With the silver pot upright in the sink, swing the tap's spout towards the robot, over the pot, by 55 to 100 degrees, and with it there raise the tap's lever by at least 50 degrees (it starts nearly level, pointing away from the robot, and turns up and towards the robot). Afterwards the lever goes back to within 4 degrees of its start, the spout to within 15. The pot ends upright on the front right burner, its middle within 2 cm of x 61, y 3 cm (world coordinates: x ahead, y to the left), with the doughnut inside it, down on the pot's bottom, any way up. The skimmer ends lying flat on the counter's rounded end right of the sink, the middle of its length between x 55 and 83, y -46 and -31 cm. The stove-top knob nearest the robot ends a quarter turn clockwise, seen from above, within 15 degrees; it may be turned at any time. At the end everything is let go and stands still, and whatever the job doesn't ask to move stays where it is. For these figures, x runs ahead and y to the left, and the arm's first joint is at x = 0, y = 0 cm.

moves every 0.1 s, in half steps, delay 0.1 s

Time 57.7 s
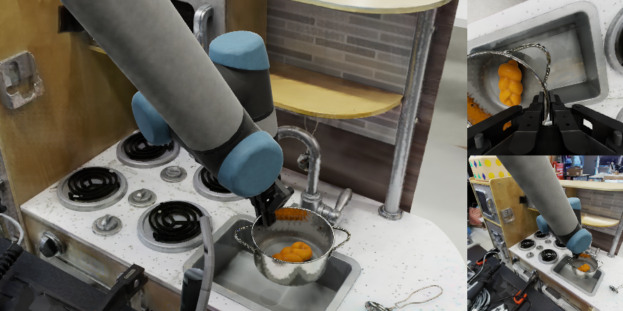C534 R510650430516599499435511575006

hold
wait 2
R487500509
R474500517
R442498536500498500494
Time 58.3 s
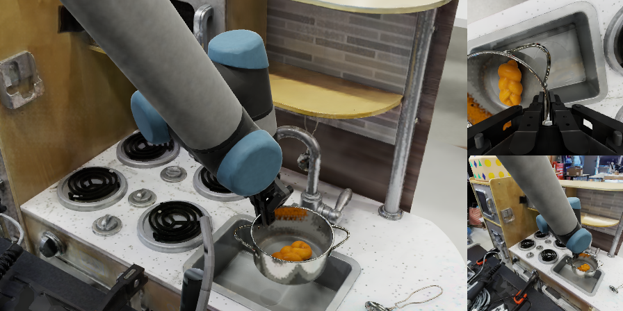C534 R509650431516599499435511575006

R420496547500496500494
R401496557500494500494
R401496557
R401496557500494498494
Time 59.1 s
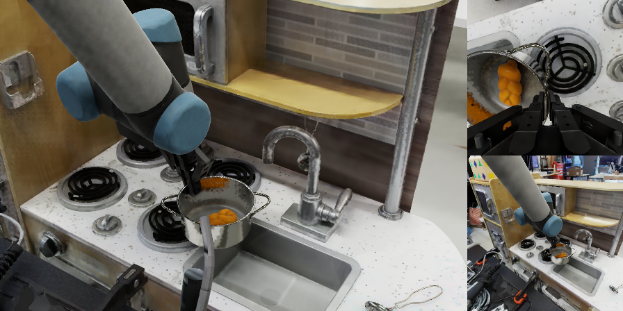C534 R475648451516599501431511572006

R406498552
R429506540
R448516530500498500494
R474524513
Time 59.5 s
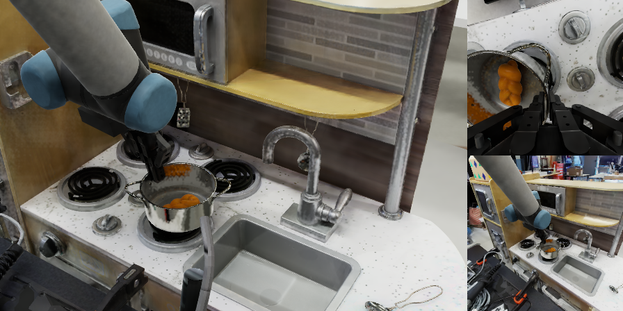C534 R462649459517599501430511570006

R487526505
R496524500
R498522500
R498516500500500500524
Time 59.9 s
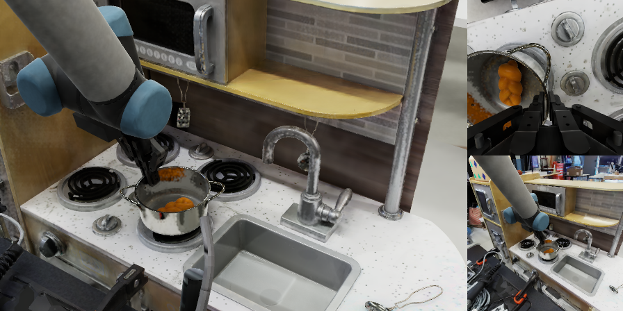C534 R460652460517599501429511570006

R498512498500500500524
R498508498498500500524
R496508498498500502514
R496508498
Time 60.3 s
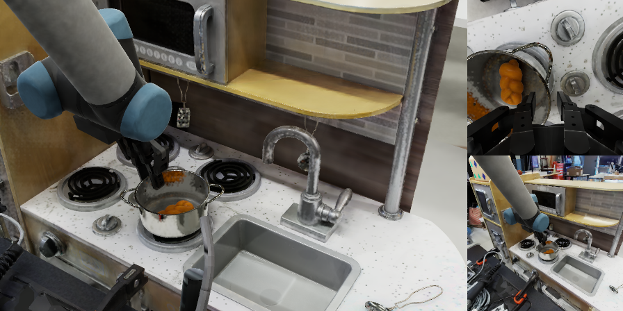C534 R460652460517599501429511570029

R496508498
R498506498
R500504498
hold
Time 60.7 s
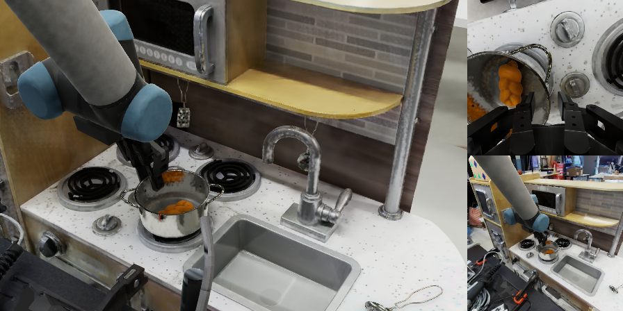C534 R460653460516599501429511570030

hold
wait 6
R496480500
R494462499
R485426494500500500530
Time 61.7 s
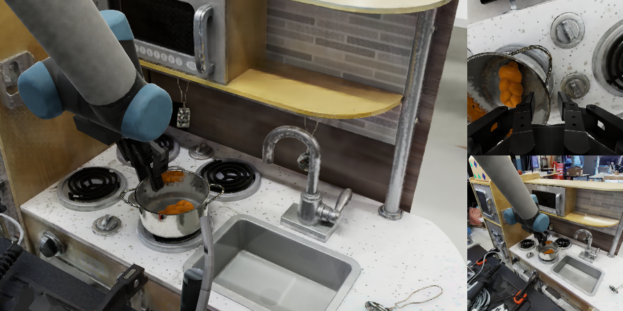C534 R460652459516599500429511570030

R475404489500500500530
R463394474500500498529
R458404463502500498517
R464432466502500498505
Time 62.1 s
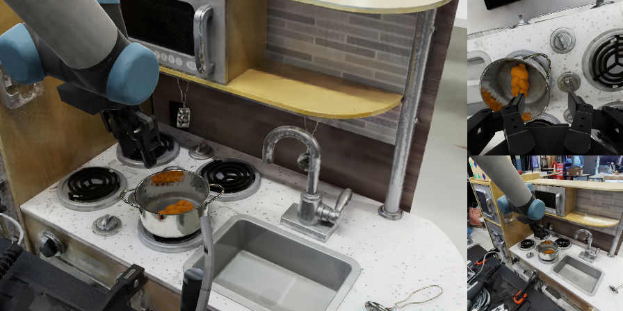C534 R455637456516599500429511570058

R474452477
R487476490
R494486495
R498494500
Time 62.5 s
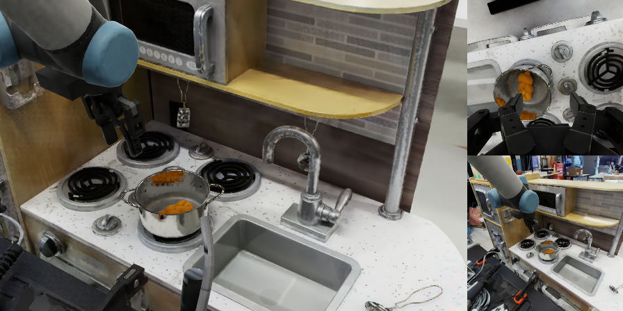C534 R451629452516599501429511570060

R498496500
R498496500
hold
hold
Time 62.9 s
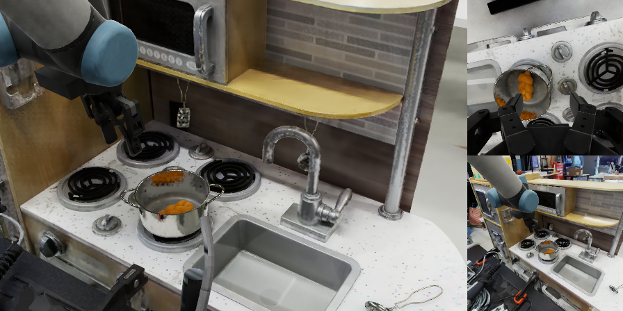C534 R451629452516599501429511570060

hold
hold
hold
hold
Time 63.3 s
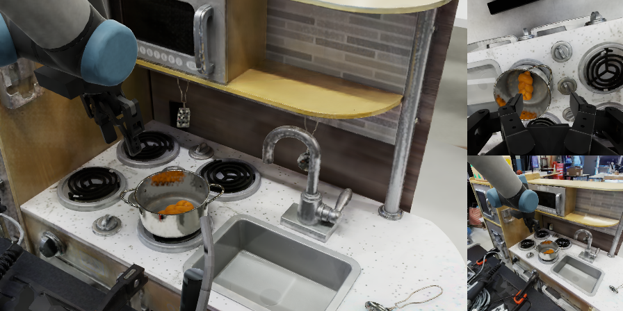C534 R451629452517599501429511570060

hold
hold
hold
hold
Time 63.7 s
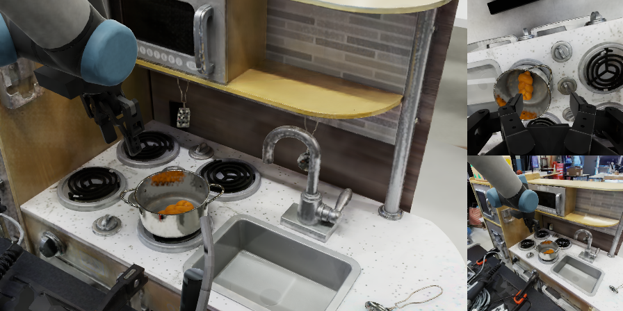C534 R451629452517599501429511570060

hold
hold
hold
hold
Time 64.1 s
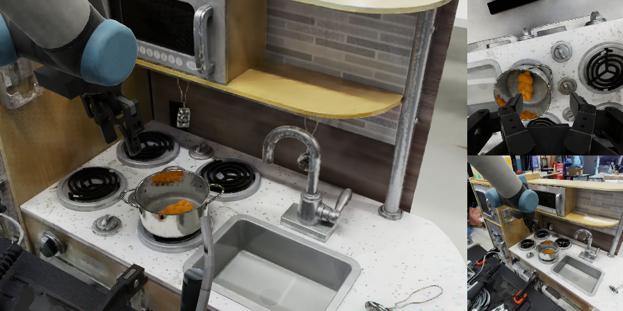C534 R451629452517599501429511570060

done
